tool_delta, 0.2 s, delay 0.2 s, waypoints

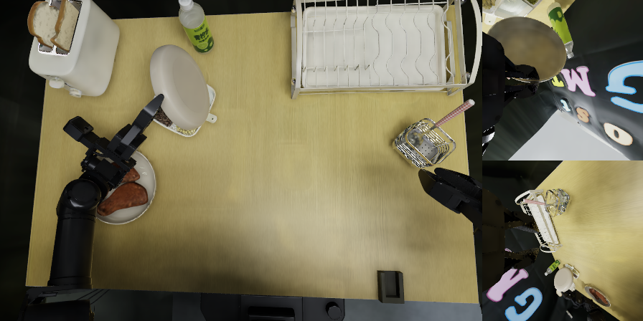R 290 585 44, -44 64 63, -86 -49 -9, 41. L -237 637 216, 69 -38 62, 1 -85 -53, 5. Camera 854, -9 99 12, 100 9 0

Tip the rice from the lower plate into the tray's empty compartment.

R501500500500500500501 L495531513512487511495
